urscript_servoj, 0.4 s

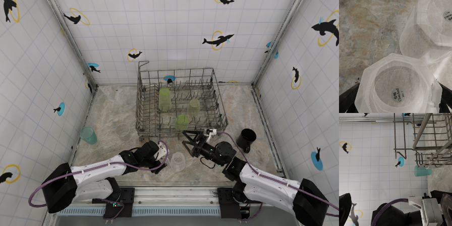R joints 50 50 16 32 -6 91, 200 -42 242, 56 83 -3, -2 -2 -100, 95. L joints -55 64 28 -19 2 -1, 160 75 75, 32 -48 -81, -81 -58 3, 71. Camera -171 15 971, 57 2 -82, 0 -100 -2
servoj([0.8731, 0.8708, 0.2857, 0.5605, -0.1089, 1.5845]) # right
rq_move(1) # right
servoj([-0.9648, 1.1176, 0.4918, -0.3235, 0.0266, -0.0115]) # left
rq_move(66) # left

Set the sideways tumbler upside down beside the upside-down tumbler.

servoj([-0.9634, 1.1192, 0.4812, -0.3125, 0.0280, -0.0188]) # left
rq_move(79) # left
